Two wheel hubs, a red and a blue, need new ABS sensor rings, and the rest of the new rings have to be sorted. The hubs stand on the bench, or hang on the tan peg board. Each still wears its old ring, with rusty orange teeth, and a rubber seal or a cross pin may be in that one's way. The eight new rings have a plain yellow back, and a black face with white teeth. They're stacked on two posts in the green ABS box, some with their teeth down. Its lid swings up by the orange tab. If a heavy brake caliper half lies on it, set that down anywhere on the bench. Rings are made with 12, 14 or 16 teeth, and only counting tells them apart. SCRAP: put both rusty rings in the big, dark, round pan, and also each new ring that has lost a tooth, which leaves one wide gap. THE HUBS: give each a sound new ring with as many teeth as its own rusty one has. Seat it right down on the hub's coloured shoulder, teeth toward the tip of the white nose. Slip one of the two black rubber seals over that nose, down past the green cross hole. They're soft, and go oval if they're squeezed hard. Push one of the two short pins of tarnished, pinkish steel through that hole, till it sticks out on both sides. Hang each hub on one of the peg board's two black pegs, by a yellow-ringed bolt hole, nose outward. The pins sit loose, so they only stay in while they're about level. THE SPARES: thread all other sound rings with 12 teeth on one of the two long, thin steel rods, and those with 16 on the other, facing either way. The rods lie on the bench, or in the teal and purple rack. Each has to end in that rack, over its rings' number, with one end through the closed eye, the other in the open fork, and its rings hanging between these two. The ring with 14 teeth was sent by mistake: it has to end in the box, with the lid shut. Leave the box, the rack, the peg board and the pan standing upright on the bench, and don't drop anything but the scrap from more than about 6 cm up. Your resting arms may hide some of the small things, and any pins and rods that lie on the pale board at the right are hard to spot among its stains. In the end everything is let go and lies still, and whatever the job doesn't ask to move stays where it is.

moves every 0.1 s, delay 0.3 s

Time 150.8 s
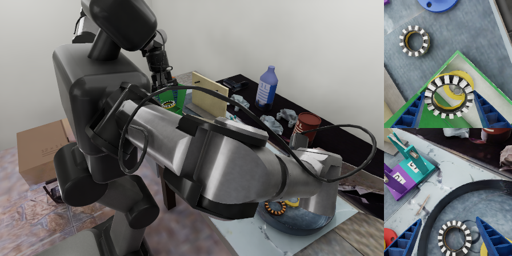C538 R566641382499565576594525479075e514561307 L475640473525593472404519479064e401558514

R478488526505495508500 L503490500489496488490
R479488526505496508500 L502491500489495489490
R479487526505496508500 L502491500489496489490
R478487526505496509500 L503491500489496489490
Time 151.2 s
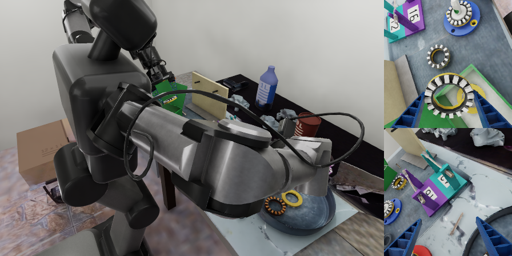C538 R556635395485558580591541488075e517563309 L477633472546577457412536470064e386554510

R478487527505496509500 L503491500489496489490
R478488526504496508500 L504490499489496489490
R478488526504496508500 L506490499488496489490
R479487526505496509500 L506490497488496489490
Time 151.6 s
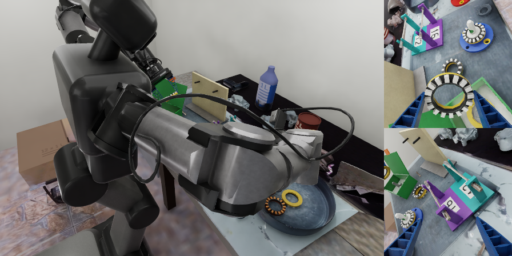C538 R547630406474549583585552496075e519566312 L479629471561560447421546460064e380552507

R479487526505496509500 L506490496488497489490
R478487526505496508500 L509490494488497489490
R478487526505496508500 L512490493488497488490
R479488526505496509500 L512489492488497488490
